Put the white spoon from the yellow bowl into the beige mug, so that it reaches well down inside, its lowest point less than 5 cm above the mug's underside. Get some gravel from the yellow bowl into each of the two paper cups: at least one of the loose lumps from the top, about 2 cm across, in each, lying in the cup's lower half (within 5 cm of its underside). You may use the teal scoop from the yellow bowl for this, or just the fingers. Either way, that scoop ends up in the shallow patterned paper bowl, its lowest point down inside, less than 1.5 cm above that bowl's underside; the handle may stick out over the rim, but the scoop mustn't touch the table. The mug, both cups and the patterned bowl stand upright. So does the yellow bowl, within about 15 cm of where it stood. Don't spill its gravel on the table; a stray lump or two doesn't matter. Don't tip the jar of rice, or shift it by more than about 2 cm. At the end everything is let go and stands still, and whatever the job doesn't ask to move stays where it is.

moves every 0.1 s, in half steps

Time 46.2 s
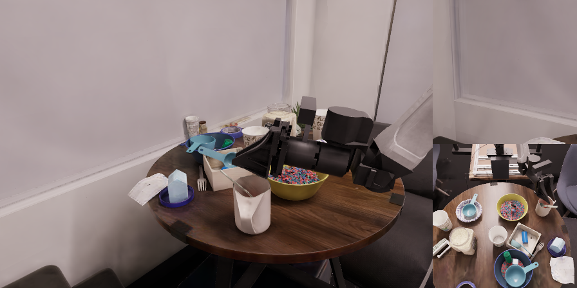C522 R506561366406486532532499595026

R586468490487510482500
R573438503484514479500
R561442511479516475500
R555482520473518465500
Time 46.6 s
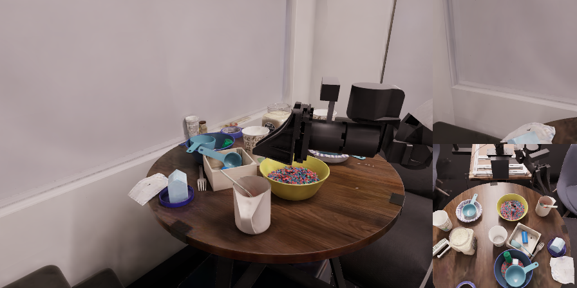C522 R515552364407495535535501594026

R555524524468520451500
R553538530468522447500
R553524532469522449500
R554506531469522453500
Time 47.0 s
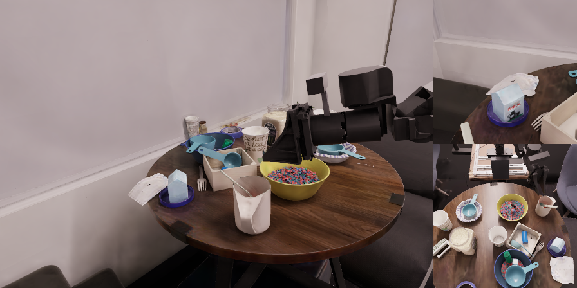C522 R520559367412523541543504590026

R558494529471522457500
R563496526471522457504
R567502522470522455500
R571508520469522453500
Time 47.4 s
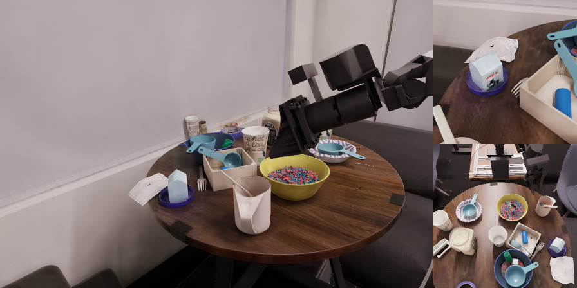C522 R525560371420542544550506586029

R571514520471522452500
R574528521470522450500
R574550521468520447500
R578570516467520445500
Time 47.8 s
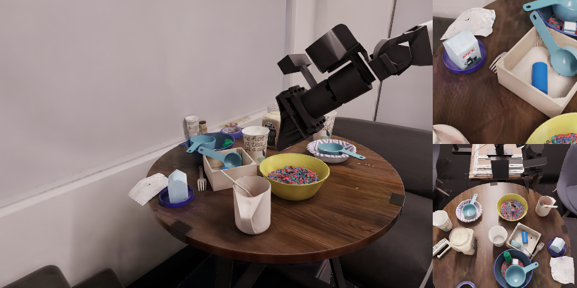C522 R531560375434561544559506580029

R578570511469518449500
R569554505474516457500
R558536504480514465500
R546522504485512474500
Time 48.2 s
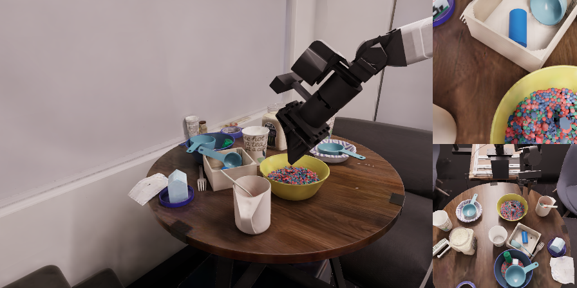C522 R538568376449576539564503576029

R538514506488510479500
R535512510489510481500
R534510511490510483500
R531510510491510484500
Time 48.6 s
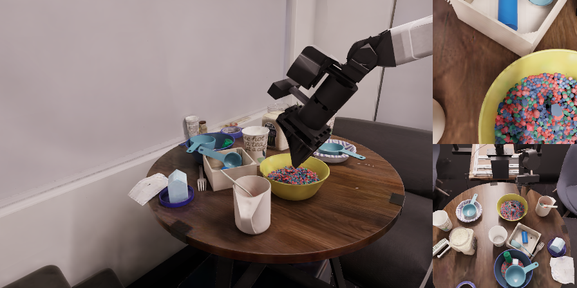C522 R541571377457582537567502575029

R530510508491510484500
R525506509493508488500
R523500508495508491500
R520494507496506493500
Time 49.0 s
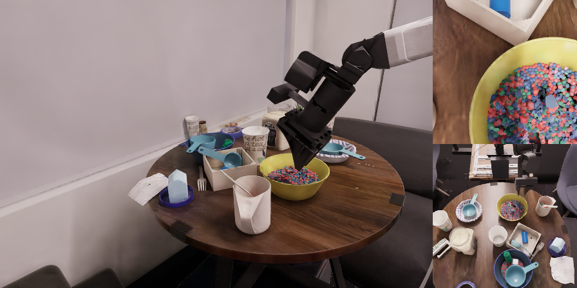C522 R542573377461585535568501574029

R515492506497506495500
R513492507497506495500
R513492507498506497500
R512494505500506496500
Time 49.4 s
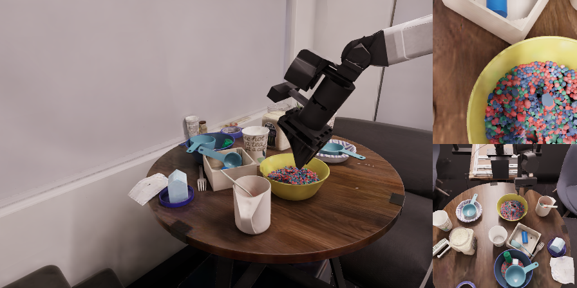C522 R543573378462585535569501573029

R511498503
R505498502
hold
hold
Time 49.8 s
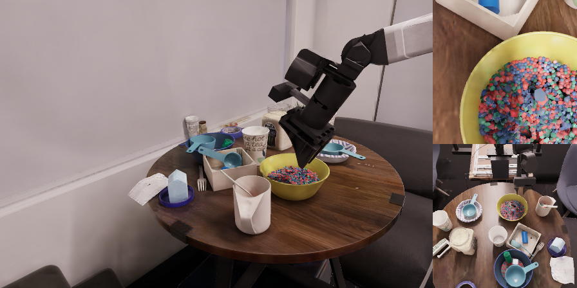C522 R545572378464586536570499571029

hold
R478516517501498506500
R461530533504498511500
R461528533504498511500
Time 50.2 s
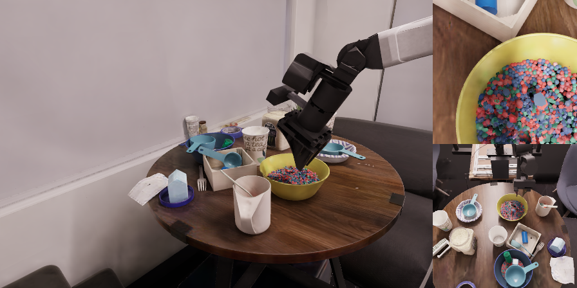C522 R544576380465587536571499571029

R454528537506496515500
R449516536506494519500
R443512534507494521500
R447508532507494521500
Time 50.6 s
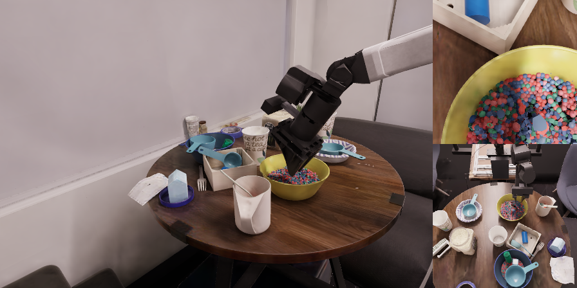C522 R540581385464585538572500569029

R455508525506492515500
R462506519505492513500
R468506516505492509500
R473508513504492507500
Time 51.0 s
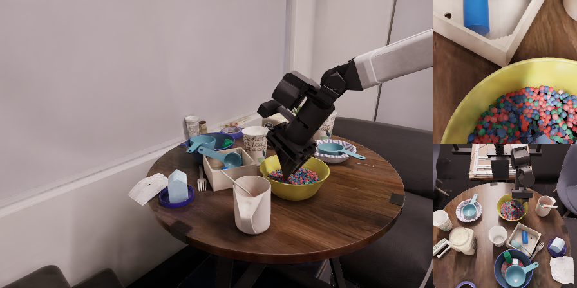C522 R538584387463584538572500569029

R476508514504492507500
R477510513503494505500
R477508513503494505500
R479502512504494507500
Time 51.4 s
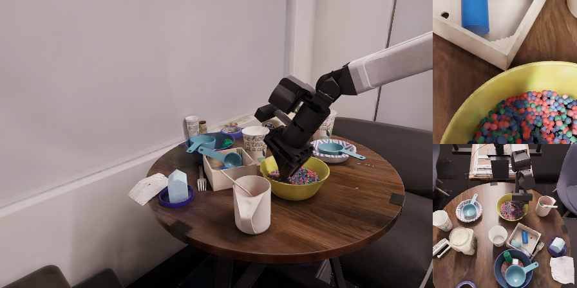C522 R537586387464585538572500569029

R482498508504492507500
R483496507504492507500
R483496507504492507500
R482494505504492507500
R482494505504492507500
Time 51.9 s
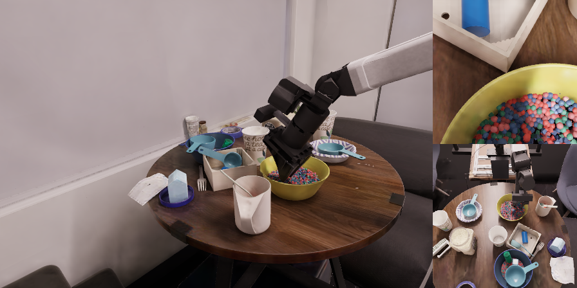C522 R536587388463585539572500570029

R484496504504494507500
R489498504501496506500
R494500501
hold
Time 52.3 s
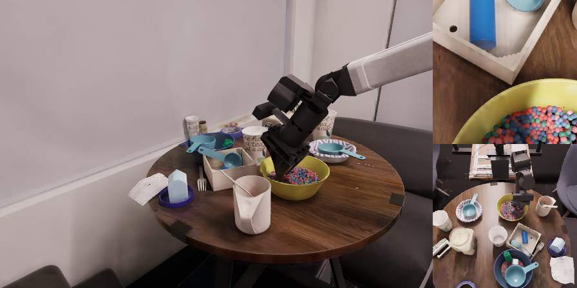C522 R534586389459583539570501571029

R504506495
R504506495
R504506495
R506506494
R506506494
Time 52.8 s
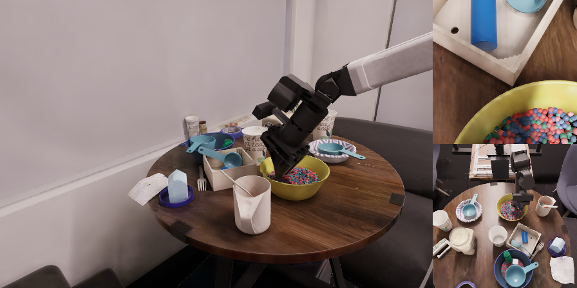C522 R534586389459582539570501571029

R506506494
R504504495
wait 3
R503510498498500497500
R503522496497500495500
R505528497496500493500
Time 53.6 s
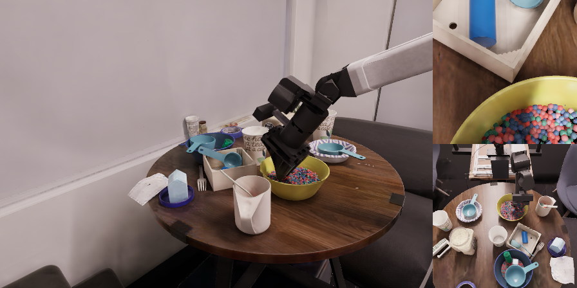C522 R535587389460583538570501571029

R504530495496500493500
R504532495496500493500
R505530497496500493500
R505530497496500493500
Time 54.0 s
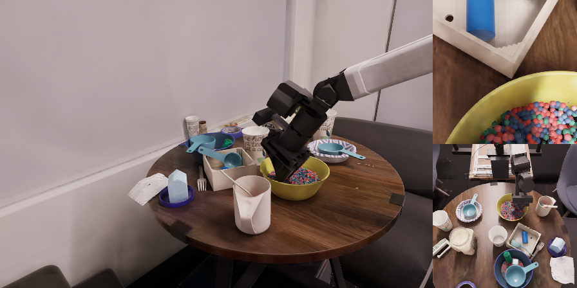C522 R535589389461584538570501571029

R506532494496500493500
R506530494496500493500
R505526497496500493500
R505524497497500495500
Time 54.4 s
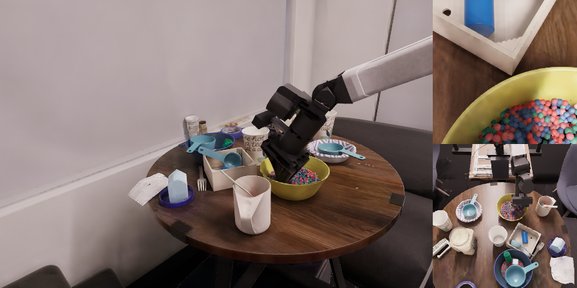C522 R535591389462585537570501571029

R505524497497500495500
R505524497497500495500
R505524497497500495478
R505524497497500495478
R508524498498502492488
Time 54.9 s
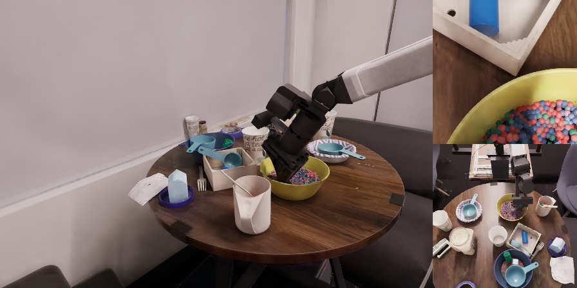C522 R535591388461585536570502572014

R508524498498502492493
R508522498498502492493
R508522498498502492493
R508522498498502492490
R508522498498502492490
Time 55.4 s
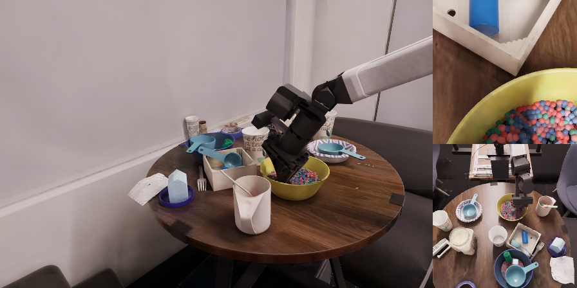C522 R535591388461585536570502572014

R508522498498502492490
R508522498498502492490
R508522498498502492514
R508522498498502492506
